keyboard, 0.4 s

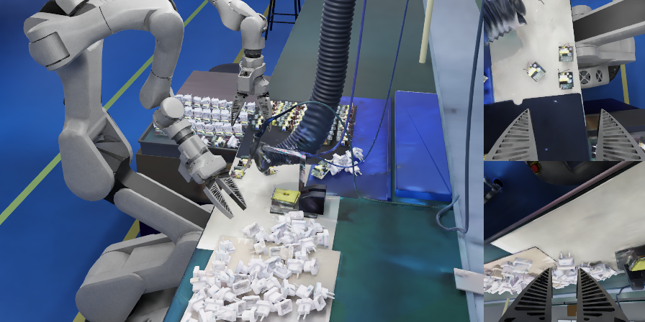R -17 1007 1567, 58 66 -47, 65 -3 76, 46. L 31 952 2001, -2 100 -9, -95 1 31, 119. Camera 1066, 0 48 88, 100 0 0

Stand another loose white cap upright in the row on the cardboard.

R> d2 f2 k1 q1
